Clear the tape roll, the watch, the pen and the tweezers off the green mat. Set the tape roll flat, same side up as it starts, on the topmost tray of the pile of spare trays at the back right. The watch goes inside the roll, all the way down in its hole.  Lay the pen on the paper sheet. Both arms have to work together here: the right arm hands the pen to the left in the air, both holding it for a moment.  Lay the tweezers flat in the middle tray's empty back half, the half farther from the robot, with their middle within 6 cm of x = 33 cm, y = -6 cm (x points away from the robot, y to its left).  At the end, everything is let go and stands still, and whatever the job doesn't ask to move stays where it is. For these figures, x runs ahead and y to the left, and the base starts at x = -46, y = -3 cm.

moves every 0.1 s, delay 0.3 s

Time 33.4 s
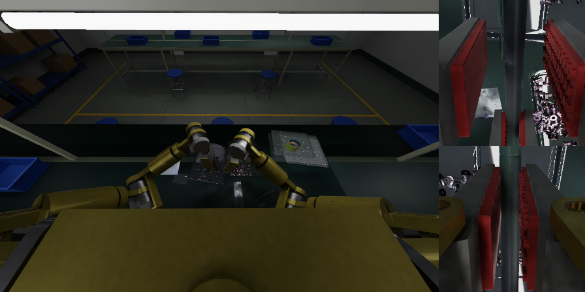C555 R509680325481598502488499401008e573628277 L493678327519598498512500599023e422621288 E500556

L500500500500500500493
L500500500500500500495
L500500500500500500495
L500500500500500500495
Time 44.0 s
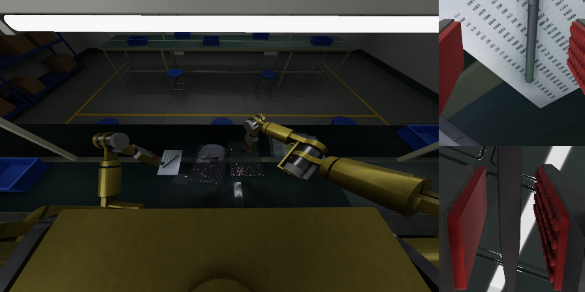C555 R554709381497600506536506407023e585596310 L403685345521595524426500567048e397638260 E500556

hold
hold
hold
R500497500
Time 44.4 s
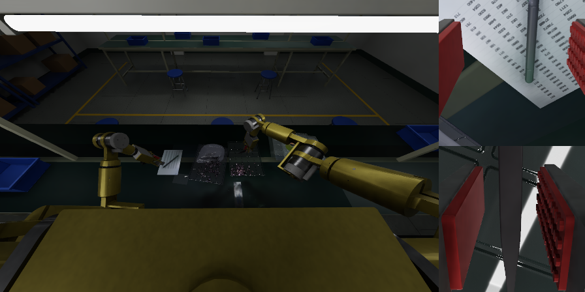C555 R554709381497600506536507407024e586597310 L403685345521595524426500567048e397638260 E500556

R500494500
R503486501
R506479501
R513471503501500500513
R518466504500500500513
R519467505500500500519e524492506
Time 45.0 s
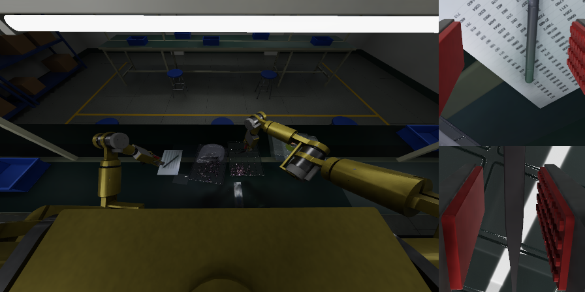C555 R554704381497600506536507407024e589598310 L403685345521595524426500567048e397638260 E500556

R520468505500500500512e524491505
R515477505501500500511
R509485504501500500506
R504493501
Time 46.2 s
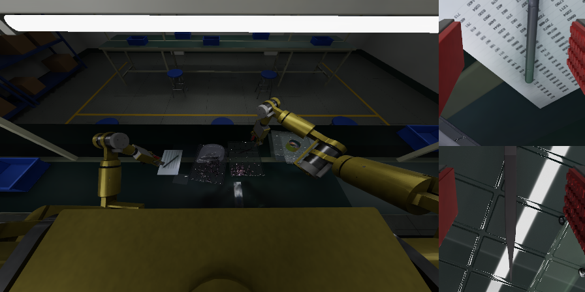C555 R565686383497600506536507407048e603597311 L403685345521595524426500567048e397638260 E500556

hold
hold
hold
hold
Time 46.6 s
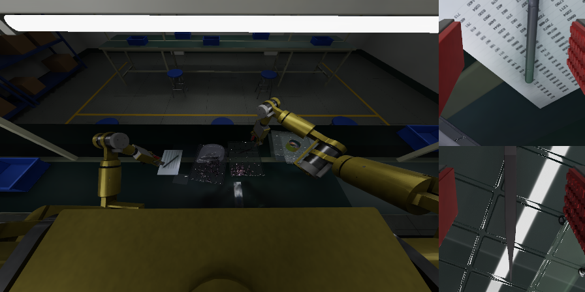C555 R565686383497600506536507407048e603597311 L403685345521595524426500567048e397638260 E500556

hold
hold
hold
hold
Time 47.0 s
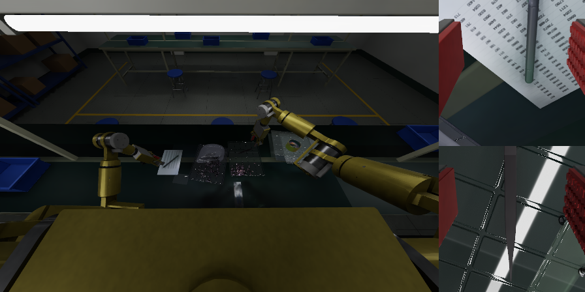C555 R565686383497600506536507407048e603597311 L403685345521595524426500567048e397638260 E500556

done
